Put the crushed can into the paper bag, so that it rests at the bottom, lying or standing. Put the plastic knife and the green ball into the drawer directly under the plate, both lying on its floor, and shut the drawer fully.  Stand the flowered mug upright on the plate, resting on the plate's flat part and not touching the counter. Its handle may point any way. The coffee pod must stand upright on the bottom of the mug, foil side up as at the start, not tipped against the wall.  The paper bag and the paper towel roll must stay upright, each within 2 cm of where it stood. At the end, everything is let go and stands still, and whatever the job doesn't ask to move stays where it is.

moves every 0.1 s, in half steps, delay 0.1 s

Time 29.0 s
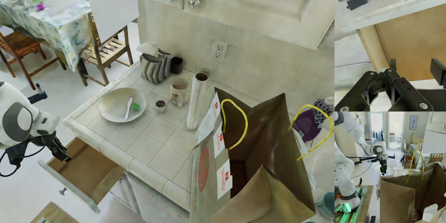C550 R407680353523597497440517579055e406551256

R598458630500548518500
R604466633499548516500
R610474635499548514500
R614482635497546514500
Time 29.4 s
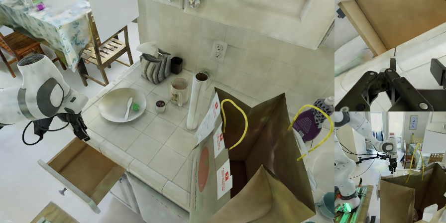C550 R423672371515599498459508591055e414550266

R618488636497546514500
R622492636497544516500
R626496638497544516500
R626498636497544514500
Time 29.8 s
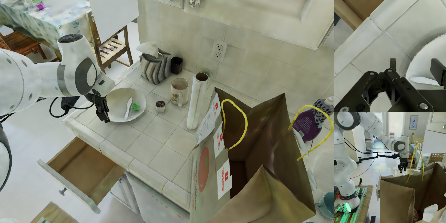C550 R441666389508600500478502598055e428552279

R626500634497544512500
R606506613497538510500
R587512595495532508500
R554520562492522505500
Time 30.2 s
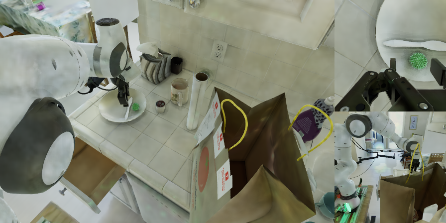C550 R459663406502600503497497600055e441558290

R529522536490514503500
R514524519490508499500
R509522509490506497500
R506522503490506497500
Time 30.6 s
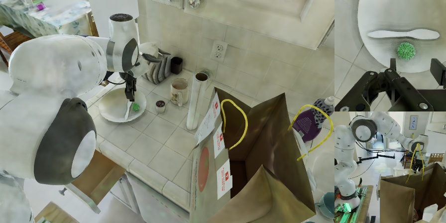C550 R463662411499600504502496600055e446562295

R508522501490506497500
R508522503492504499500
R508518505494504499500
R506510505
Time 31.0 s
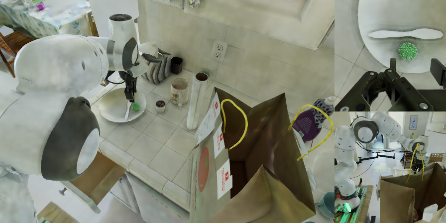C550 R463664411500600500504500600055e446563296

R502502504
R500496500
R498494498
R498494496
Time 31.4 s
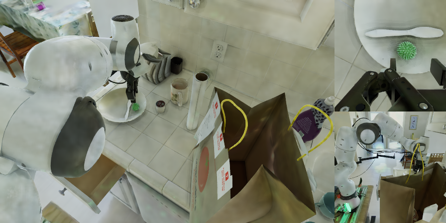C550 R464666412500600499505501600055e448564298

R497496494
R499496494
R499496494
R499496494
R499498494
R499498494
R499500494
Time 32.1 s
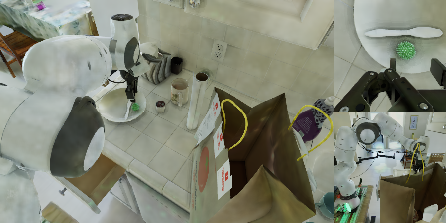C550 R464665412500600499505501600055e447564298

R499502494
R499502494
R500502496
hold
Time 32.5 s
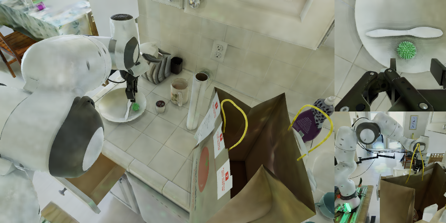C550 R464665412501600499505501600055e447564298

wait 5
R498524502
R498546502
R498564504
R499574508
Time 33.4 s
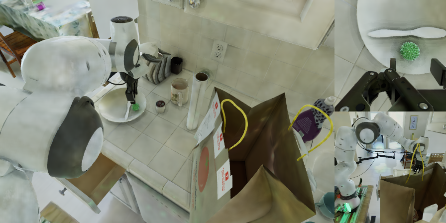C550 R464668411501600499505501600055e447564298

R499572512
R499568516
R500560518
R500552518
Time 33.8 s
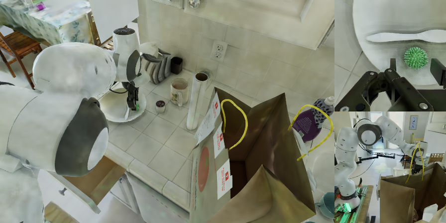C550 R464677410500600498505502600055e449566300

R500538518
R499526516
R499516516
R499512516
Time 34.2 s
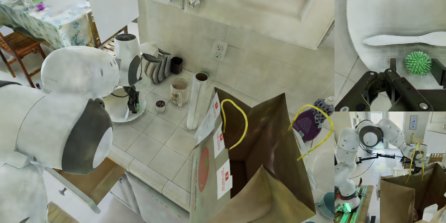C550 R464681410500600498505502600055e450567301

R499510516
R499510516
R499510514502498500460
R501508512502498500460
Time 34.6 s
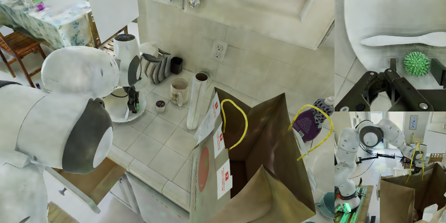C550 R464681411500600499505501600053e450567302

R503506510502500500460
R503502508500500500460
R503498506500500500468
R500500504500500502471
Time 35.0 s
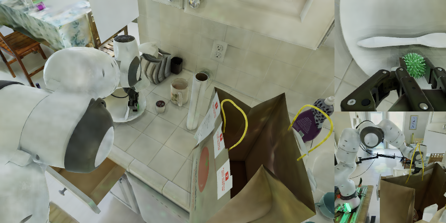C550 R464682411501600500505500600029e450568302

R500500502500500502471
R500500500500500502471
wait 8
R497468494498498500490
R493436491
R476408474498492500490
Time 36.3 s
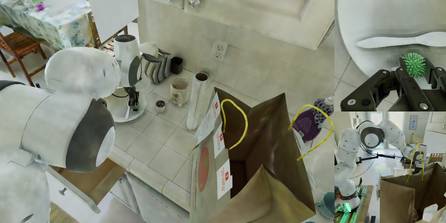C550 R464682412500600500505500600029e450568302

R456386456498486498490
R419402419496476496490
R390430385494470495490
R369464357493466491490
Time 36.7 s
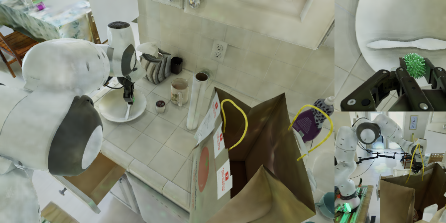C550 R457669410499600500498500600029e445563297

R363486339491466489490
R367504335493466489490
R374514340497468488490
R380528344499468488490
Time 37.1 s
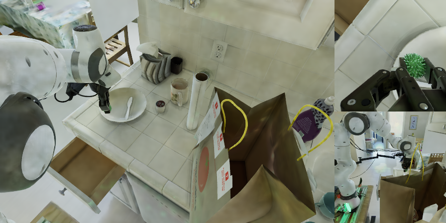C550 R435667393500600495481505598029e432555285

R386536347501470486490
R391548353501470486490
R395558357501472488490
R411584373503476488490
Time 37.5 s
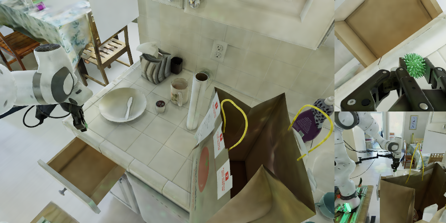C550 R414674374503600492466508594029e420551274

R426608388503478490490
R459630421503486492490
R486646449503492494490
R504650478
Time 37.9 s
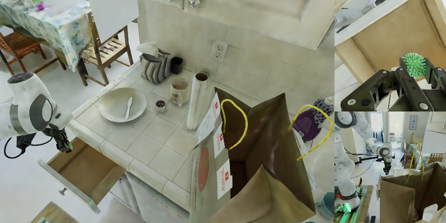C550 R401688360508599494456509589029e417551273

R505654492
R500648498
R496642500497504506490
R488622501
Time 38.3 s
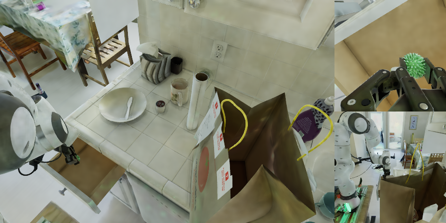C550 R403708358510599495455509589029e427556289

R486604505
R486580505
R489562507
R491550507
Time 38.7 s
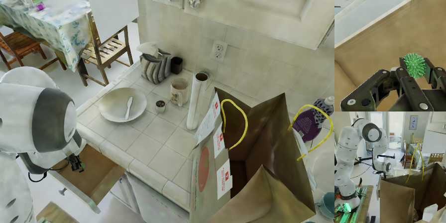C550 R403724358508599492456510589029e434565305

R492544505
R492530505
R492516503
R492506503504498498519
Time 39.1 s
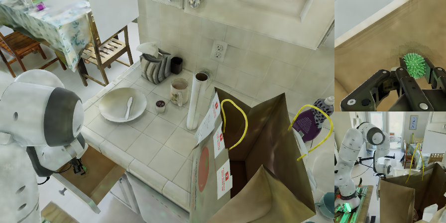C550 R403730358508599492456511589029e434570310

R494500503506498497519
R496498500506498497519
R496496500504498498512
R498496498
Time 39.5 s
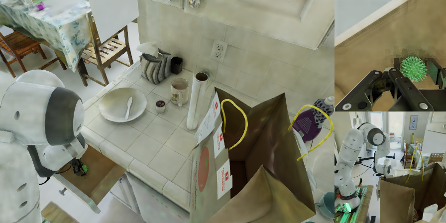C550 R402731359509599493456510589047e433571311

R498496498
R502496498
R502496498
R504496498
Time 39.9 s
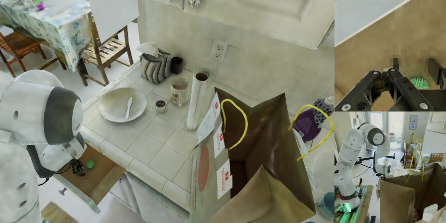C550 R402731359509599493456510589048e433571311

R502496498
R502496498
R502496498
R502496496
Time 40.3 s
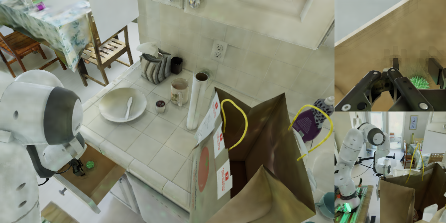C550 R402731359509599494456510589048e433571311

R502496496
R502498496
R500498496
hold
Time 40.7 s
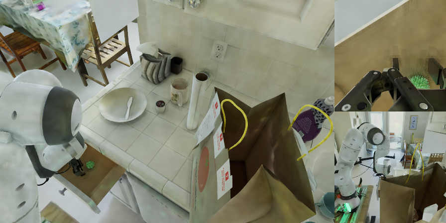C550 R402731359509599494456510589048e433570311

hold
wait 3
R498468500
R498434498
R498384496
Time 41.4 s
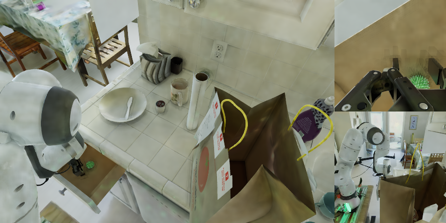C550 R401730359509599494456509589048e432569309

R505346490
R517330486
R525328482499494494500
R544330494499482494500
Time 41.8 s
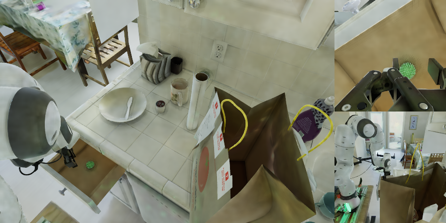C550 R398710360506600494457508590048e429559294

R559332507500472496500
R588350537500454498491
R606368563498440502491
R618398590497430506490
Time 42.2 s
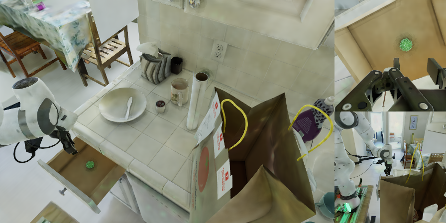C550 R407687363509600498445507583042e417551273

R620422610493428511500
R617446624491428515500
R616462634489426515500
R615476645489426513500
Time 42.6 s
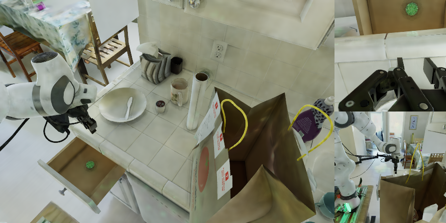C550 R426672377510600502420506560035e419550271

R616484651489428513500
R614490653489430515500
R614492653489432515500
R598498634491442513500
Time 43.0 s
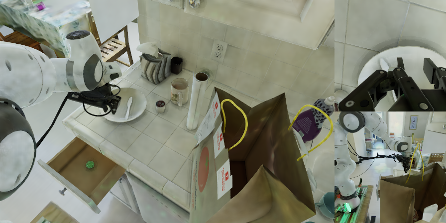C550 R443667396507600503405505529035e432554284

R582502613491452513500
R551508578493468511500
R528508548493480509500
R514508527495488506500
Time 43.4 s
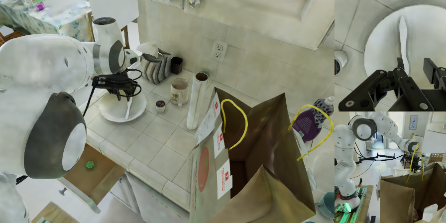C550 R454666410503600503400502509035e442561295

R509506515494492505500
R507504511494494505500
R507506509494494503500
R507506509496496504500
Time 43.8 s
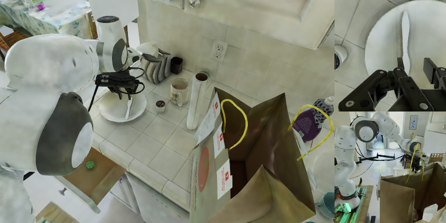C550 R454666411502600501400502506035e444562297

R505508510
R505506506
hold
hold
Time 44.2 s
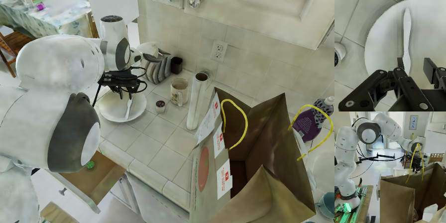C550 R455667413500600500400500505035e445564299

R500496496
R498496496
R498496496
R499496494
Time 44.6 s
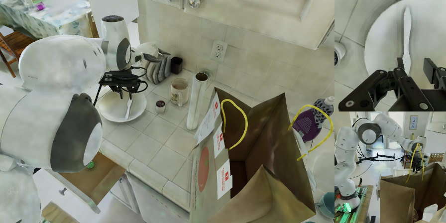C550 R455667413499600500400499505035e446565299

R501498494
R501498494
R501498494
R501498494
R503520492
R503544488
R503564486500504498500
R503576492
R502576500
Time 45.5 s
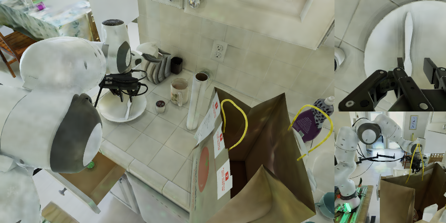C550 R456671411500600499400500504035e446565299

R499572506504504500500
R497564510504504500500
R497558512504504500500
R495542512504504500500
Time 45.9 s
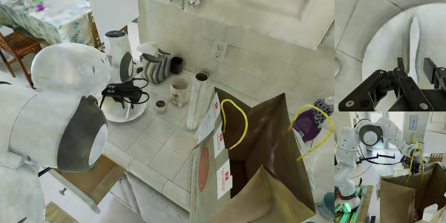C550 R456679409500600498400500504035e448566301

R495530514504504500500
R495520514504506500500
R495516514504506498500
R495514514504504498500
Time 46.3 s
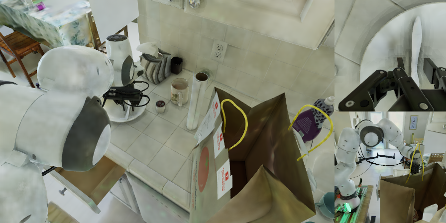C550 R456682409500600498400500504035e448567302

R495514514504504498500
R495514510504504500464
R497512506502502500464
R500508504502502500467
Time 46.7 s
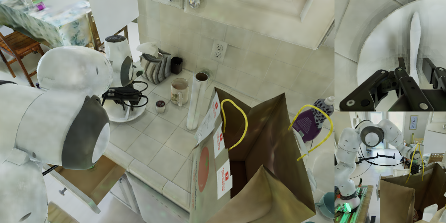C550 R456683411500600500400500506027e448568303

R502502502500500500478
R502500500500500500483
R502500500500500500483
R502500500500500500483
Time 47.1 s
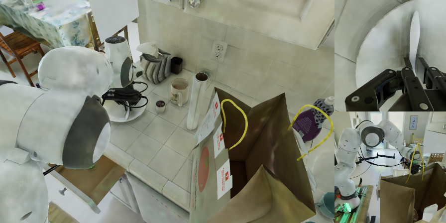C550 R456684411500600500400500506016e448567303

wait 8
R498470496500502500490
R495440492500506500490
R486410479500516500490
R475384462498526498490
R445394420498550498490
R417414383498568498490
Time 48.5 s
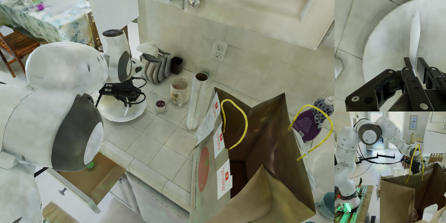C550 R456675411502600501401502515016e445564299

R394450349498580496490
R387474327497586494490
R388496321499586494490
R394510321501584492490
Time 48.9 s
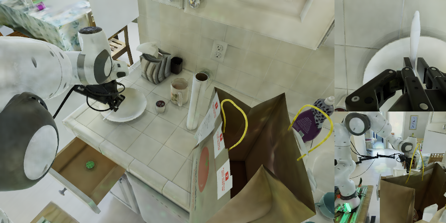C550 R442668395503600499414504551016e433555286

R400522324501580492490
R405532330503576492490
R408544337503572492490
R412552341503568492490
